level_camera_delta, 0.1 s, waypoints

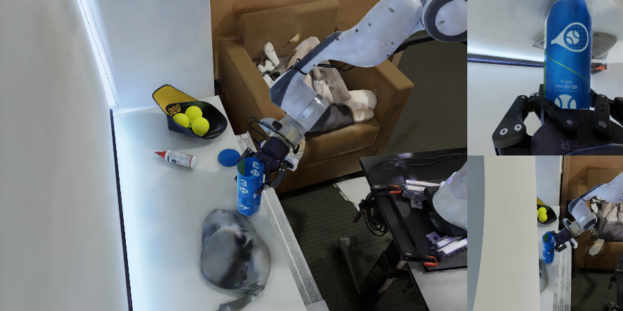R 39 845 624, -61 31 -73, 77 0 -64, 73. Camera 973, 0 75 66, 100 0 0

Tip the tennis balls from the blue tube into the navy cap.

R500501499500499500515
